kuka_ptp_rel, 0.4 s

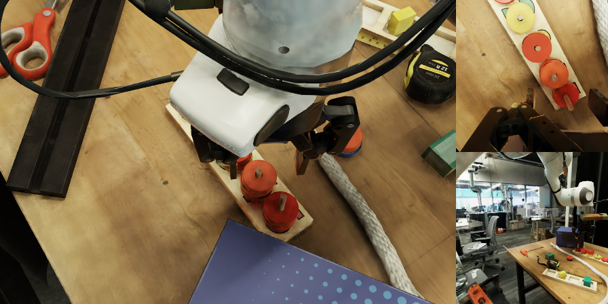R joints -3 45 3 -84 -3 129 -52, 722 -8 86, 0 -2 -100, -80 60 -2, 57. Camera 911 149 571, -31 -35 -88, -75 66 0

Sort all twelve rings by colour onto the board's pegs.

PTP_REL {A1 -2.27, A2 1.44, A3 0.03, A4 0.23, A5 -0.04, A6 1.07, A7 -2.19}
GRIP(57.4)
